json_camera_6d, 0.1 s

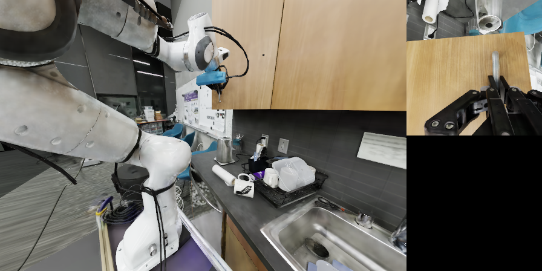R 96 -255 667, 34 43 84, -91 -7 41, 11. Camera 528, -2 -97 -25
{"arm": {"position": [0.096, -0.255, 0.667], "rotation": [-0.233, 0.901, -0.365, -0.911, -0.071, 0.406], "gripper": 0.011}}

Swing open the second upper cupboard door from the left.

{"arm": {"position": [0.099, -0.249, 0.640], "rotation": [-0.211, 0.911, -0.354, -0.931, -0.077, 0.357], "gripper": 0.000}}
